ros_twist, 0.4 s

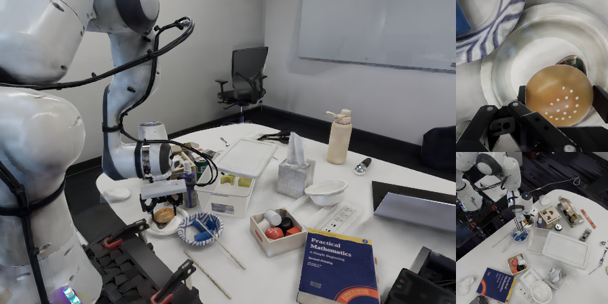R 366 249 29, 0 0 -100, -88 47 0, 72. Camera -17 -461 649, 63 64 -44, 70 -71 -2

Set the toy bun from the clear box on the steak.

twist: {linear: {x: -0.001, y: 0.002, z: 0.000}, angular: {x: 0.01, y: 0.00, z: 0.00}}
gripper: {position: 0.086}
